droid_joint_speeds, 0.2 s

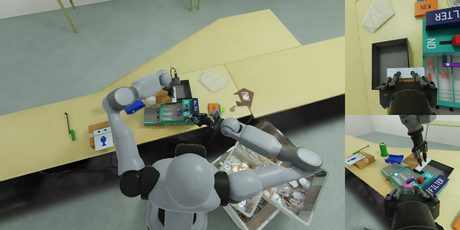R joints 19 21 -64 126 83 -27 1, 449 -42 199, 48 65 -58, 80 -60 -1, 30. L joints 129 70 -73 -69 -67 26 36, 660 85 133, 27 -20 -94, -96 -14 -24, 39. Camera -95 41 1249, 46 3 -89, 6 -100 0

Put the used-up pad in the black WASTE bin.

[0.00, 0.00, 0.00, 0.00, 0.00, 0.00, 0.00, 1.00, 0.26, 0.53, -0.14, 0.66, -0.03, 0.11, -0.17, 1.00]
